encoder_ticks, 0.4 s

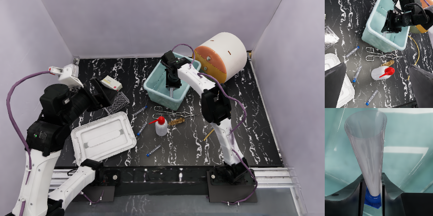R joints 31 138 124 -54 7 29, 465 -41 67, 39 8 -91, 3 -100 -8, 19. L joints -15 46 75 -49 5 -30, 218 212 374, 89 -32 -32, -14 -86 49, 90. Camera -179 -1 949, 50 1 -86, 0 -100 -1
2396,3616,3458,1436,2127,2374,19,1876,2570,2900,1490,2100,1707,90

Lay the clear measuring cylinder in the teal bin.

2398,3648,3446,1483,2110,2364,13,1876,2570,2900,1490,2100,1707,90
